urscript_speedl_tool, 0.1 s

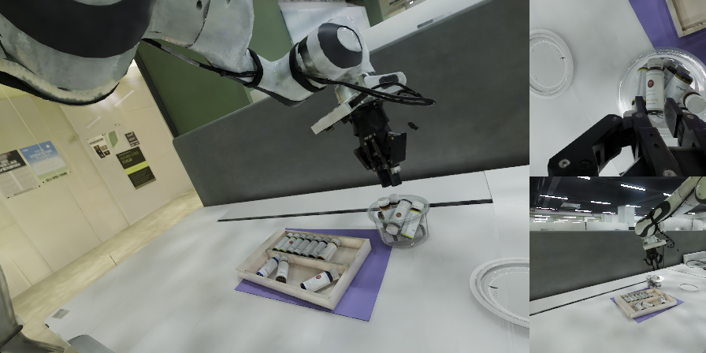R 187 236 515, -4 96 -29, -37 25 89, 20. Camera 374, -10 24 96, 93 38 0

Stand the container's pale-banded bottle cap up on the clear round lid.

speedl(in_tool([-0.005, 0.009, 0.017, 0.00, 0.00, 0.00]), a=5)
rq_move(163)
